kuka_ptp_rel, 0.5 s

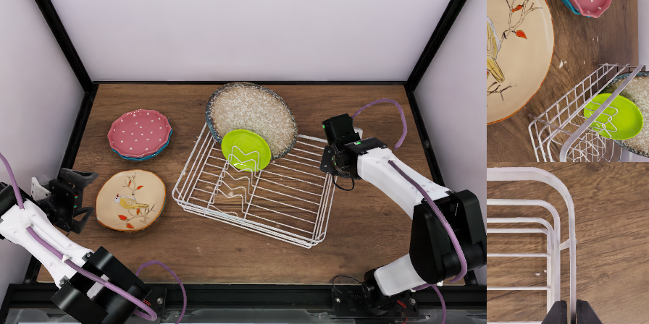R joints 18 85 56 -37 16 32, 336 -247 114, 46 -15 -87, -30 -95 0, 3. L joints 55 59 51 -73 51 -14, 201 366 208, 70 -35 -63, 57 -26 78, 87. Camera -178 7 935, 54 1 -84, 0 -100 -1

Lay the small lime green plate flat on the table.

R: PTP_REL {A1 0.08, A2 0.09, A3 0.28, A4 -0.35, A5 -0.52, A6 0.00}
R: GRIP(36.4)
L: GRIP(87.8)
